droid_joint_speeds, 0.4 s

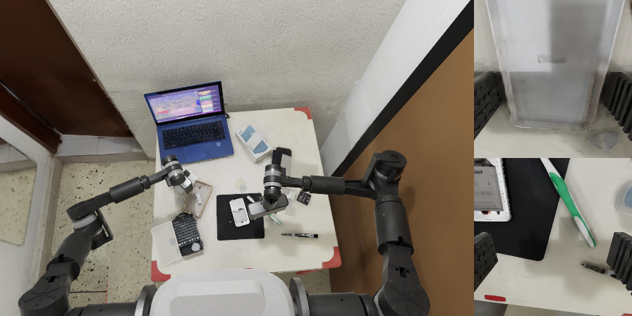R joints -24 74 3 -99 67 90 69, 351 -160 103, 0 0 -100, 24 -97 0, 80. L joints -128 -80 163 -83 -39 87 -21, 514 196 13, 0 1 -100, -70 -71 0, 72. Camera 60 -32 1358, 39 -2 -92, -4 -100 0

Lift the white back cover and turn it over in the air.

[0.00, 0.00, 0.00, 0.00, 0.00, 0.00, 0.00, 0.00, 0.00, 0.00, 0.00, 0.00, 0.01, 0.00, -0.01, 0.40]
